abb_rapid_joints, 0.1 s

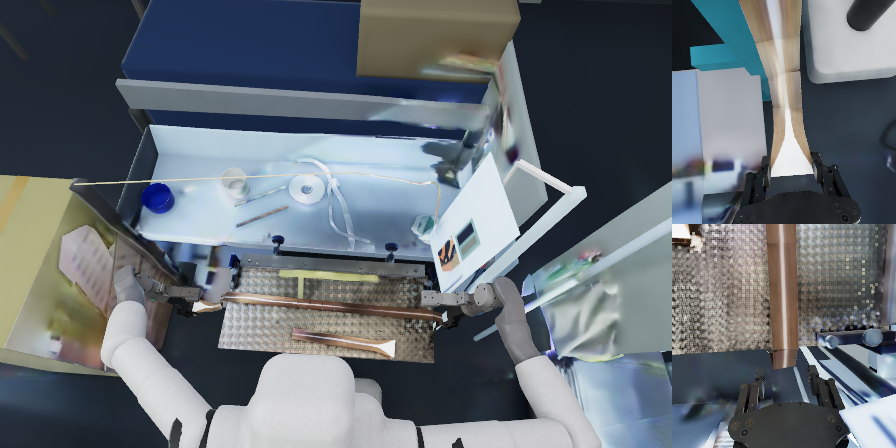R joints 35 77 -48 -98 5 14 72, 359 -353 28, 4 25 -97, 100 0 4, 50. L joints -63 53 124 -31 -47 -43 -60, 367 479 -132, 0 -45 -89, -100 1 -1, 48. Camera 36 -34 1229, 46 3 -89, 7 -100 1
T_ROB_R: MoveAbsJ [35.1,77.3,-48.4,-97.8,5.3,13.8,71.8], vmax, fine, tool0;
T_ROB_R: g_MoveTo 50.1;
T_ROB_L: MoveAbsJ [-63.3,53.1,123.6,-30.7,-47.2,-42.5,-60.1], vmax, fine, tool0;
T_ROB_L: g_MoveTo 47.6;

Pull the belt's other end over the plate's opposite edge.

T_ROB_R: MoveAbsJ [35.8,77.5,-49.2,-97.8,5.6,13.8,71.6], vmax, fine, tool0;
T_ROB_R: g_MoveTo 50.7;
T_ROB_L: MoveAbsJ [-62.7,52.6,123.6,-31.6,-46.7,-41.8,-58.8], vmax, fine, tool0;
T_ROB_L: g_MoveTo 35.9;
